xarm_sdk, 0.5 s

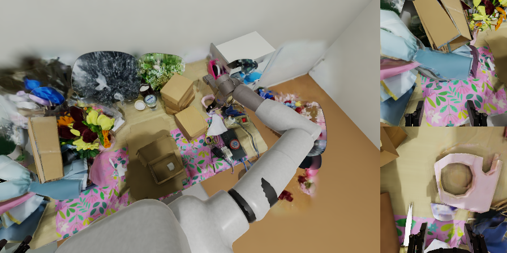R 406 -472 69, 17 -2 -99, -10 -99 0, 61. L 261 426 255, 74 -35 -58, -40 -91 3, 70. Camera 73 -107 861, 36 -22 -91, -53 -85 0
right.set_servo_cartesian([406.3, -471.7, 68.6, 179.9, -9.8, -5.8])
right.set_gripper_position(734)
left.set_servo_cartesian([261.5, 425.7, 255.4, 177.2, -54.8, -21.6])
left.set_gripper_position(850)

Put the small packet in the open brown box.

right.set_servo_cartesian([406.0, -470.4, 44.8, 179.9, -8.0, -5.9])
